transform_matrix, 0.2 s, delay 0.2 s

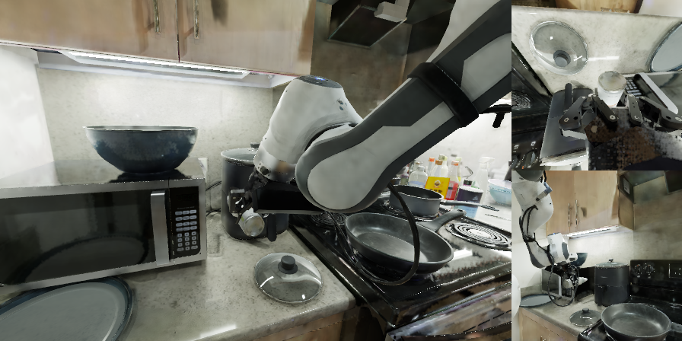R 585 263 149, 48 11 -87, 6 98 16, 52. Camera 158 442 386, 88 -41 -24, -41 -91 3
matrix: -0.873 0.062 0.484 0.585 0.132 0.985 0.111 0.263 -0.470 0.161 -0.868 0.149; gripper: 0.052

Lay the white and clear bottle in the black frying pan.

matrix: -0.775 0.424 0.469 0.577 0.418 0.900 -0.124 0.187 -0.475 0.100 -0.874 0.166; gripper: 0.012
